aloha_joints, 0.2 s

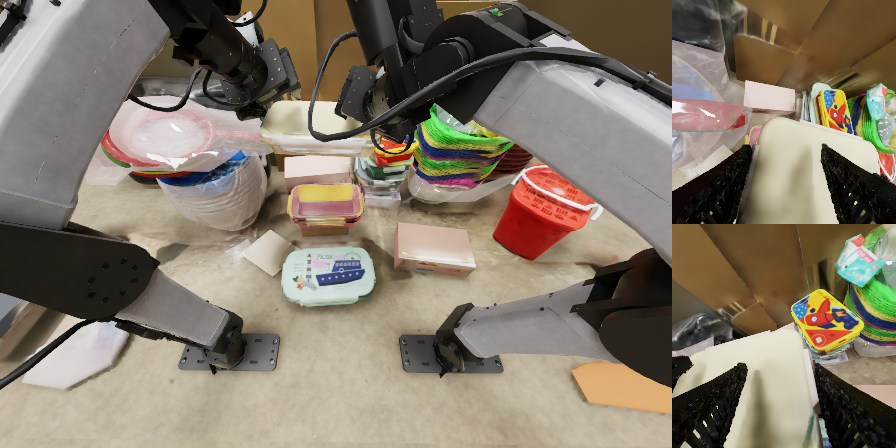R joints 41 77 91 -51 28 46, 323 -50 356, 84 11 -54, -13 -91 -39, 72. L joints -19 87 113 -72 0 -35, 352 112 364, 66 -22 -72, 12 -91 39, 72. Camera -86 1 553, 62 1 -78, 1 -100 -1
[-0.324, 1.523, 1.972, -1.249, 0.008, -0.606, 0.77, 0.723, 1.345, 1.596, -0.892, 0.493, 0.811, 0.77]

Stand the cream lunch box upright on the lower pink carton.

[-0.277, 1.636, 2.097, -1.168, 0.214, -0.501, 0.77, 0.685, 1.462, 1.688, -0.730, 0.422, 0.718, 0.76]
